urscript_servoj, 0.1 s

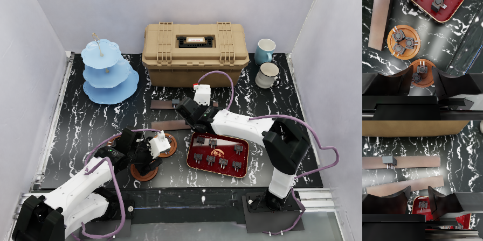R joints 50 104 70 -25 41 43, 338 -53 84, 75 -13 -65, -12 -99 6, 51. L joints -32 57 28 -28 22 31, 165 144 56, 24 -59 -77, -94 -35 -3, 54. Camera -164 50 946, 49 -3 -87, -5 -100 0
servoj([0.8791, 1.8180, 1.2208, -0.4428, 0.7095, 0.7513]) # right
rq_move(111) # right
servoj([-0.5506, 0.9900, 0.4844, -0.4840, 0.3831, 0.5490]) # left
rq_move(103) # left

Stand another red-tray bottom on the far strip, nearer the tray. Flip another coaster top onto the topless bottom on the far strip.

servoj([0.9244, 1.6683, 1.0451, -0.4086, 0.7484, 0.8350]) # right
rq_move(110) # right
rq_move(101) # left
